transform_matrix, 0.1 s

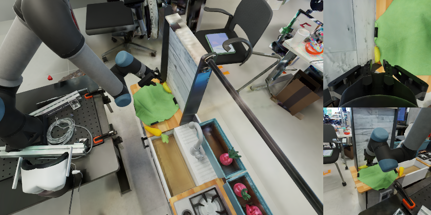R 666 159 106, 57 1 -82, -82 -4 -57, 36. Camera 473 -467 891, 17 48 -86, 94 -33 0
matrix: 0.037 -0.818 0.574 0.666 -0.999 -0.037 0.011 0.159 0.013 -0.574 -0.819 0.106; gripper: 0.036

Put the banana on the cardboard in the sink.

matrix: 0.036 -0.819 0.572 0.681 -0.999 -0.038 0.010 0.159 0.014 -0.572 -0.820 0.085
